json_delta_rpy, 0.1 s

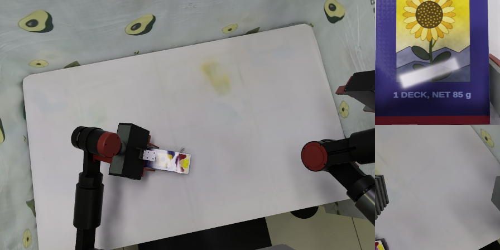R 346 -390 288, 30 1 -95, -62 -75 -20, 70. L 335 110 23, -15 -41 -90, -94 35 0, 60. Camera 222 24 976, 20 -4 -98, -20 -98 0

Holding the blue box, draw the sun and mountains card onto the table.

{"left": {"position": {"x": -0.4, "y": -1.0, "z": -0.7}, "grip": 0.81}}
